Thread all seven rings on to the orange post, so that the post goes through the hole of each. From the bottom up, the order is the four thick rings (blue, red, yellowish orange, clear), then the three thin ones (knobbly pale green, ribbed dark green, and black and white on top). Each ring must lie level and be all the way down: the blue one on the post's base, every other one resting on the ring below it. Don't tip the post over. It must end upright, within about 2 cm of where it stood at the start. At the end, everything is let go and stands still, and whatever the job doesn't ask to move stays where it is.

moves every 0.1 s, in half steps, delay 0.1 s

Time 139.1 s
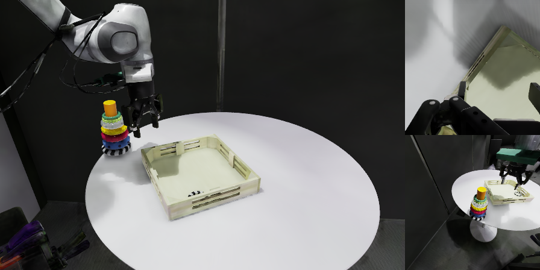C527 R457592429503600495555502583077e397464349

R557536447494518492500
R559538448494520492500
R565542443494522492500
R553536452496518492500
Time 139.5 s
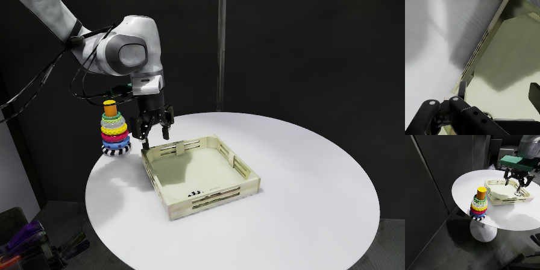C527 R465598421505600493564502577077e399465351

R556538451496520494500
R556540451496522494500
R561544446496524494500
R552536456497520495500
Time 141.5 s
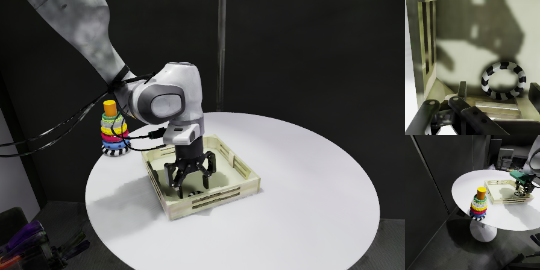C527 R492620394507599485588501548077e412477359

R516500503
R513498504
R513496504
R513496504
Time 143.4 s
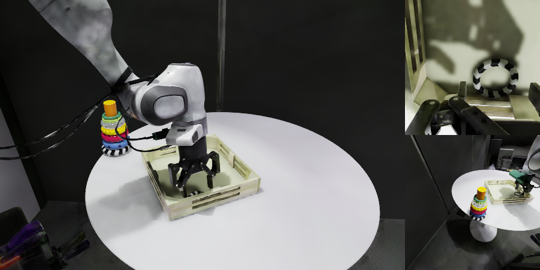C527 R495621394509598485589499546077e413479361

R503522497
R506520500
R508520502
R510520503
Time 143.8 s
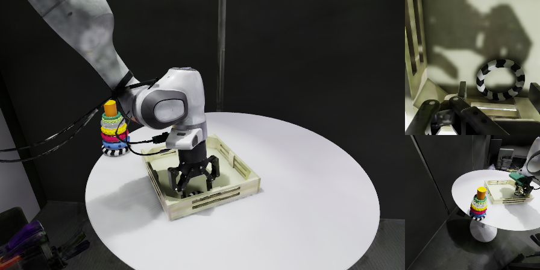C527 R495623393508598483589501546077e413480362

R509516505
R509512505
R508508507
R508504507
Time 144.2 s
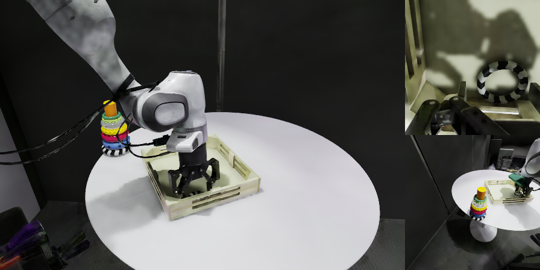C527 R495625392508598483589501546077e414481363

R508504507
R508504507
R506504506
R504504506
R503504503
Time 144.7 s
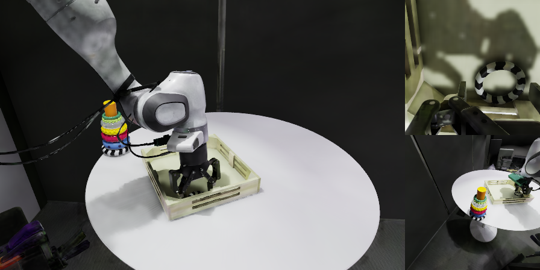C527 R495625393508598483589501546077e414482363

R501502503
hold
hold
hold
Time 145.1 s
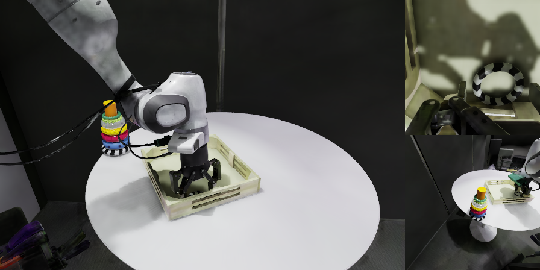C527 R496625393508598484589500546077e415482363

hold
hold
hold
R500500500499498502464
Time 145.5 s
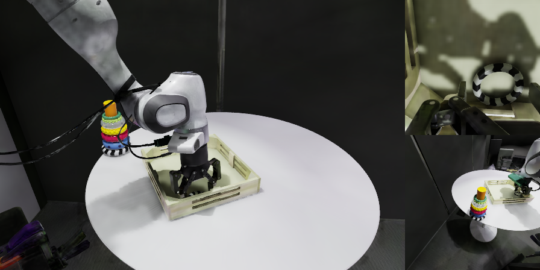C527 R496625393508598484589500547077e415482363

R500500500499500502464
R500500500500500500467
R498500499500500500477
R497500497499500502482
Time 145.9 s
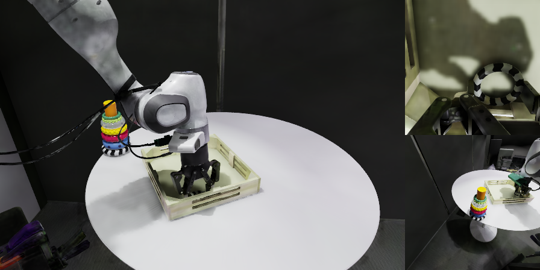C527 R496625394508598484588500547059e415482362

R497500497499500502482
R499500497499500502482
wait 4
R489470507
R482440515
R457408541
R432382560
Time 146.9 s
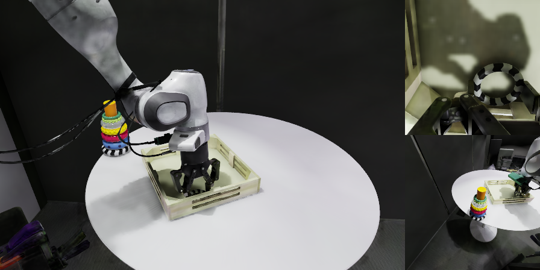C527 R495623395507599485588501547059e414480362

R408376575499500497490
R394382579499500497490
R399404564
R410424544
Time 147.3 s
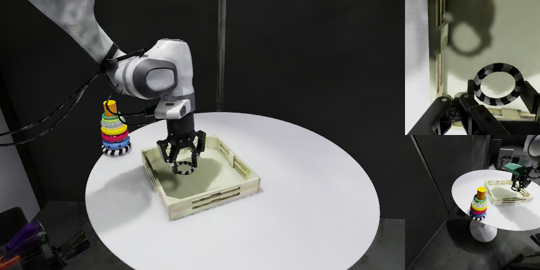C527 R484607410506599487587501550059e405473358

R425438530495504496490
R445456514495504496490
R449456515496504494490
R447454521496504494490
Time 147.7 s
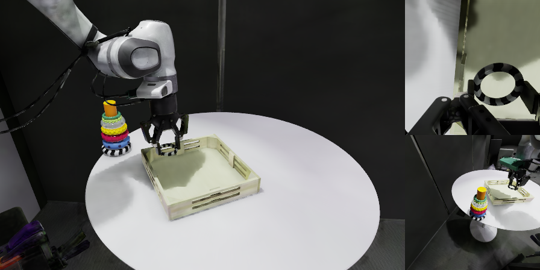C527 R472599418505599488586502551059e399469356

R438448530496504494490
R446454525496504494490
R446450531496504494490
R447450533496504494490
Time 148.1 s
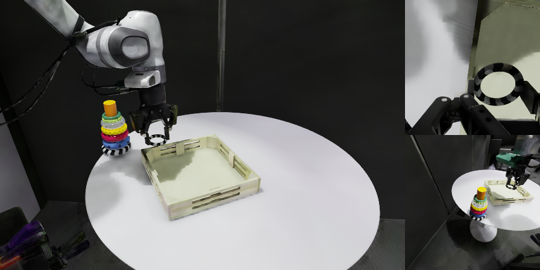C527 R464594424504599488586502551059e396467354

R443446540496504494490
R454454533496504494490
R450454537496504494490
R447454540496504492490
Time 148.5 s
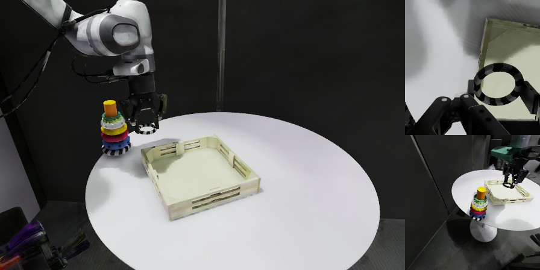C527 R456588431504599489585503552059e393465353

R441452546494504492490
R450458537494504492490
R449460540496504492490
R449460542496506492490
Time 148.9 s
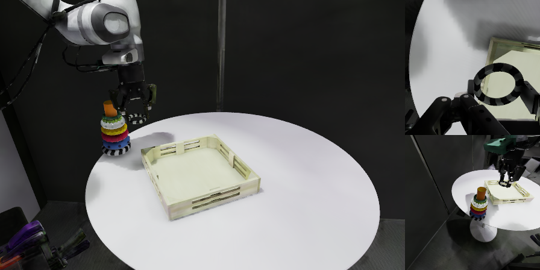C527 R447583438504599488585503553059e390465353

R443460547496506492490
R454466540496506492490
R450472543496504492490
R449476549496504492490
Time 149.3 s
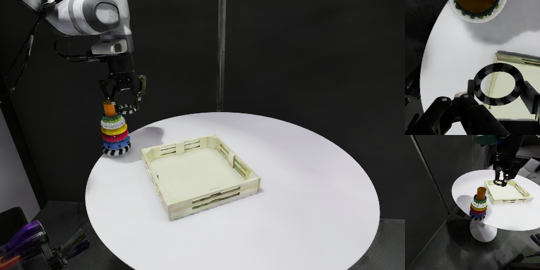C527 R438578446503599489585503553059e388465354

R445480554496504492490
R453486548496506492490
R458494545496506492490
R464500541496506492490
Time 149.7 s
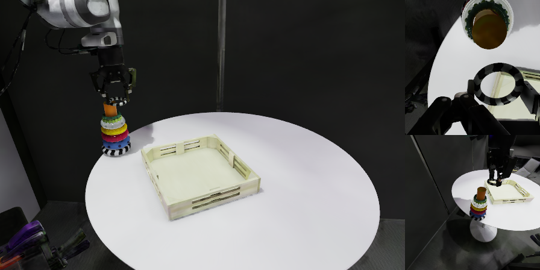C527 R430575452503599489584503554059e386466355

R469504538496506492490
R472504535496508492490
R476504530496508492490
R479504527497508495490
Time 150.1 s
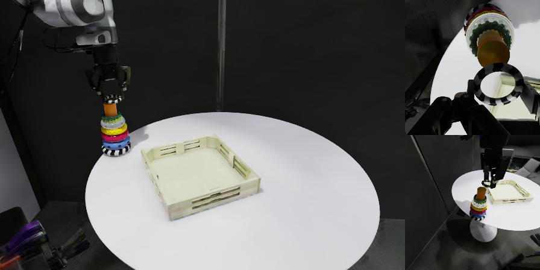C527 R425575457504599489584503554059e385468358

R482502522497508495490
R483502520497508495490
R483502520497508495490
R481502519497508495490
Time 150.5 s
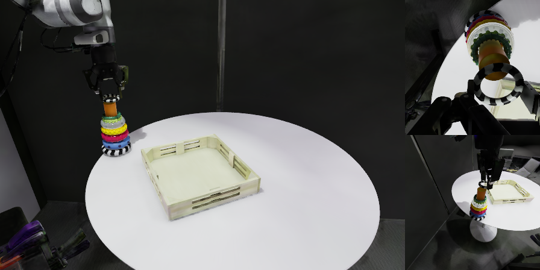C527 R423575460504599488584503555059e384470360

R484502518497508495490
R487502513497508495490
R491502510499508496490
R494502506499508496490
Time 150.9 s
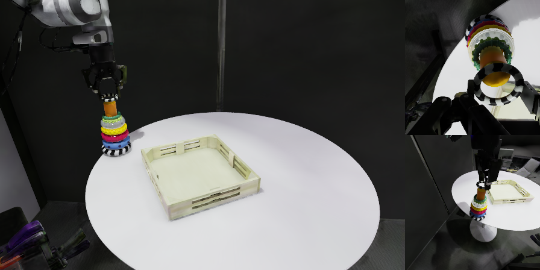C527 R421575461504599488584503555059e384470361

R494502504499508496490
R494502504499508496490
R496502505499506496490
hold
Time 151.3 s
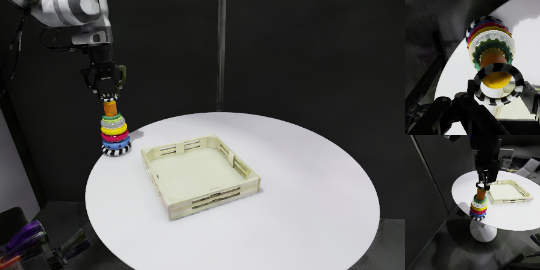C527 R420575462505599488585502553059e384471361

hold
R506498500
R507498498
R505498497
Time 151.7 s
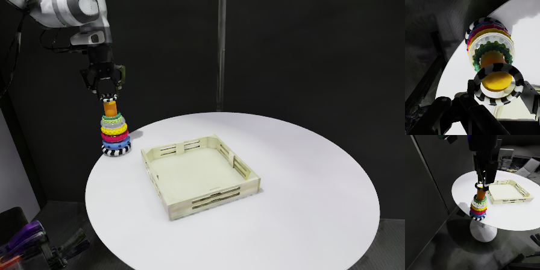C527 R420575462506599488586501552059e383471361

hold
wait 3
R501506498
R501514496
R501524498
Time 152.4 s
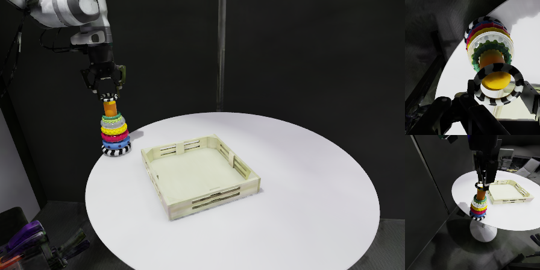C527 R420575462506599488586501551059e383471362

R501532498
R500538500
R499540502
R498542506
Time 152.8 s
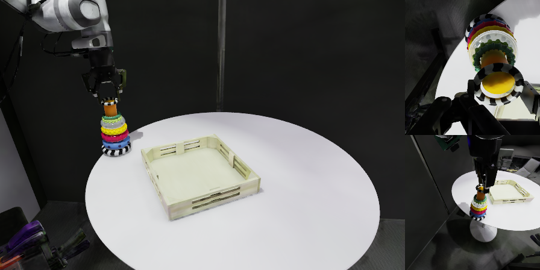C527 R420579461506599485586502551059e383473363

R498540508
R498536508
R496532507506500502490
R494530506506500502490
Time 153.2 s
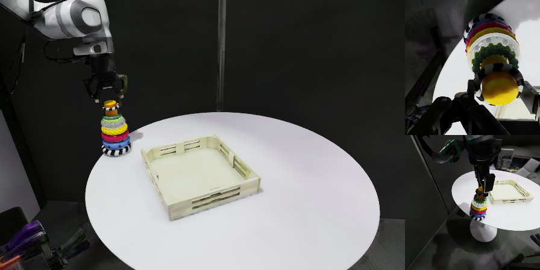C527 R421583461507599484586502552059e382474365

R494528506507500504490
R493528508507500504490
R491526508507500504490
R492520506507500504490
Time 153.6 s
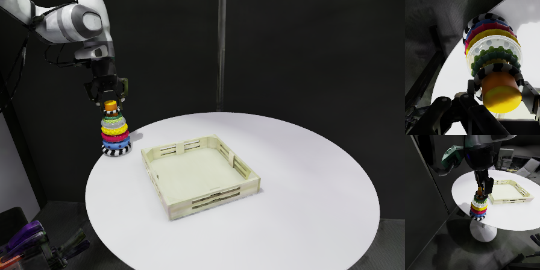C527 R421586461508598484586502552059e382476366

R492516506507500504490
R491512508509500505490
R491510508509500505490
R489510507509500505490
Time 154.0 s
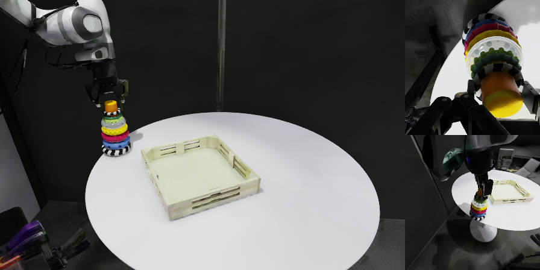C527 R421587462508598484586502552059e382476366

R490510505507500504490
R491508501505500504490
R496504499
hold
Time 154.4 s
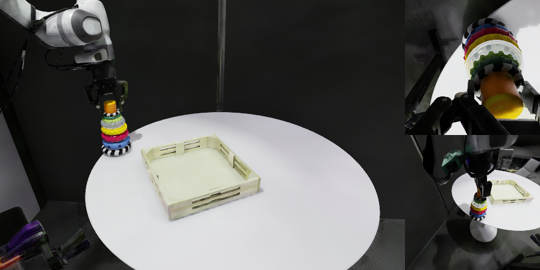C527 R420589463507599486586501552059e382476366

R499496497
R499496497
R499496497
R499496497
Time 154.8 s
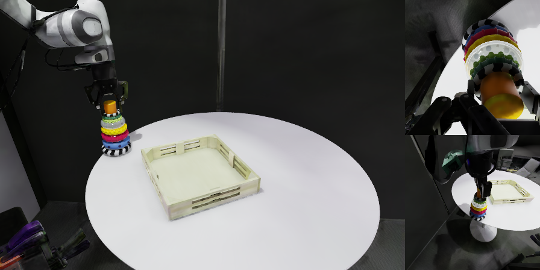C527 R420589463506599487586501551059e382476366

hold
hold
hold
hold
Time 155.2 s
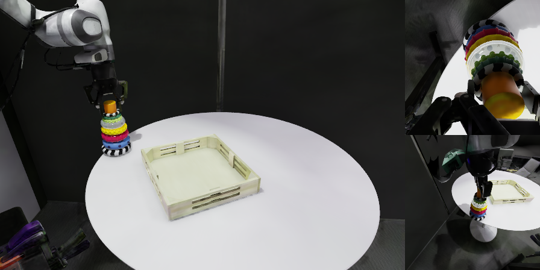C527 R420588462506599487586501551059e383475366

hold
hold
R501500498500500500516
R501500498500500500516
R501500498500500500516
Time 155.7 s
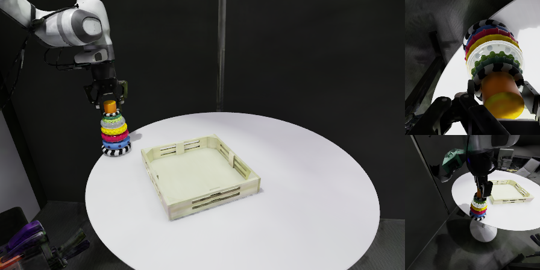C527 R420588462506599487586502552063e383475366

R500500500500500500507
hold
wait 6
R503456499
R503410499
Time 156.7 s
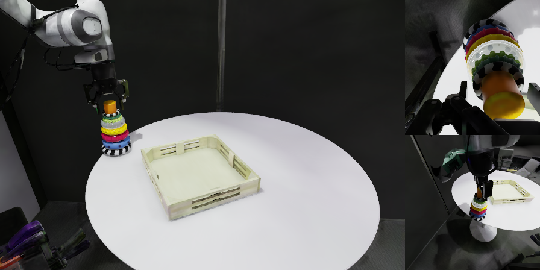C527 R420588462506599487586502552074e383475365

R503366497500500500513
R504338493498500499513
R507328492497500497510
R509330490494498494500
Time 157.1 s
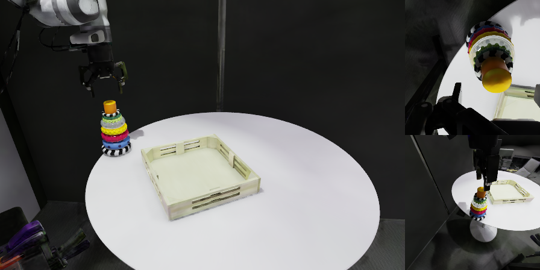C527 R419571463503599490586502551087e383470360

R511384493492500493500
R512438495492500493500
R515482499492500491500
R515504499490500491500
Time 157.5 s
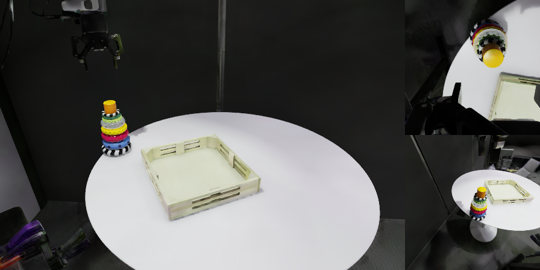C527 R418553462502600491585503552087e384466354

R515506499490500491500
R515506499492500491500
R514502502494502492500
R509500505496502494500
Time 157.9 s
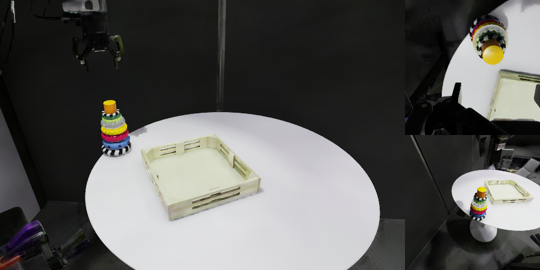C527 R419554461504599489585503553087e384466355

R504496506
R501496504
R499498502
R498498499
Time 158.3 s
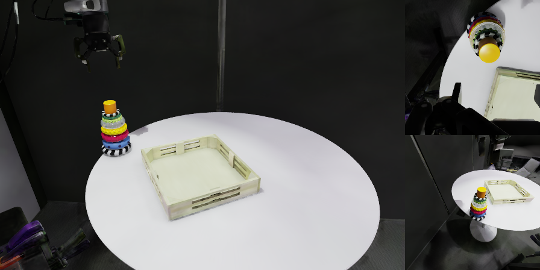C527 R420553462506599487585502553087e384467357

hold
hold
hold
hold
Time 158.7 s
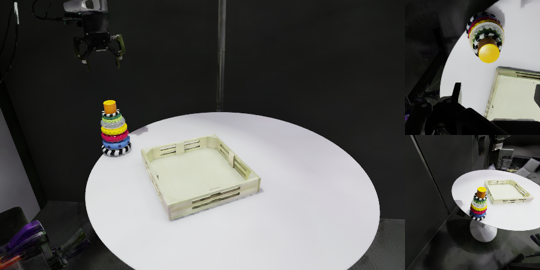C527 R420553462506599487586502552087e384468357

hold
hold
hold
hold
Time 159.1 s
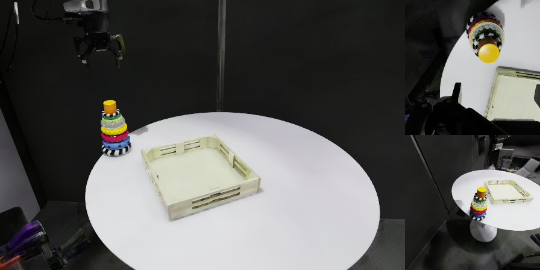C527 R420553462506599487586502552087e384468357

hold
hold
hold
hold
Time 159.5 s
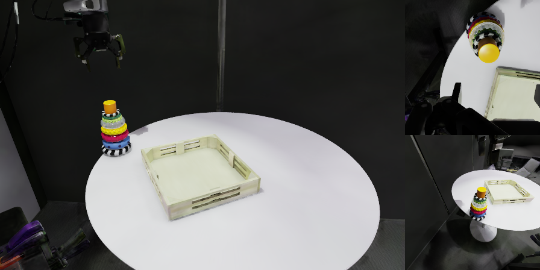C527 R420553462506599487586502552087e384468357

hold
hold
hold
hold
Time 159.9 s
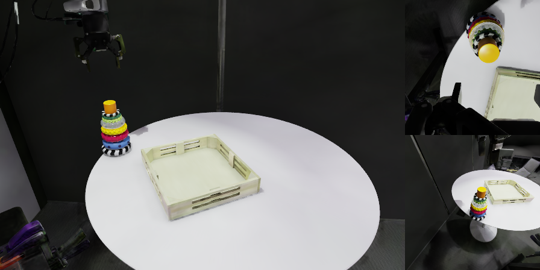C527 R420553462506599487586502552087e384468357

done
